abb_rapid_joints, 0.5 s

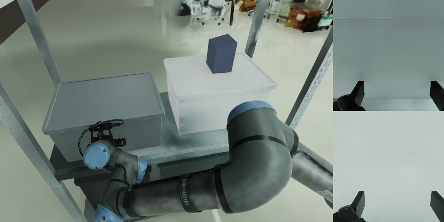R joints -73 -54 -112 -77 81 15, 373 -551 420, 47 -2 -88, -2 -100 1, 87. L joints 69 -147 -65 -34 45 56, -687 1089 76, -2 77 -64, 100 2 0, 87. Camera -541 445 761, 14 75 -64, 98 -19 -2
T_ROB_R: MoveAbsJ [-73.4,-54.0,-112.2,-77.0,81.2,14.7], vmax, fine, tool0;
T_ROB_R: g_MoveTo 87.0;
T_ROB_L: MoveAbsJ [68.9,-146.7,-64.7,-34.2,45.1,56.4], vmax, fine, tool0;
T_ROB_L: g_MoveTo 87.3;

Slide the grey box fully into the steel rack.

T_ROB_L: MoveAbsJ [66.1,-149.5,-59.5,-34.9,45.9,54.1], vmax, fine, tool0;
T_ROB_L: g_MoveTo 87.6;
